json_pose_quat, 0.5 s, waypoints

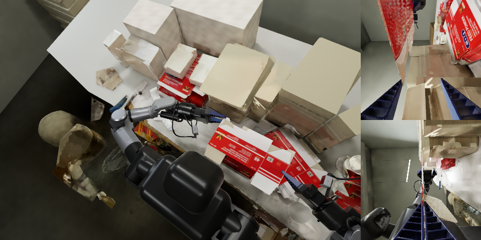R 277 -271 295, 33 94 -1, 0 -1 -100, 4. L 365 44 262, 22 -98 1, 0 -1 -100, 71. Camera 117 -117 1176, 14 35 -92, 54 -81 -23
{"right": {"position": [0.277, -0.271, 0.295], "rotation": [0.695, -0.699, 0.119, -0.116], "gripper": 0.004}, "left": {"position": [0.365, 0.044, 0.262], "rotation": [0.078, -0.076, 0.699, -0.706], "gripper": 0.071}}

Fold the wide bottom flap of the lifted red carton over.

{"right": {"rotation": [0.695, -0.700, 0.119, -0.116], "gripper": 0.000}, "left": {"position": [0.353, 0.039, 0.241], "rotation": [0.077, -0.077, 0.700, -0.706], "gripper": 0.070}}
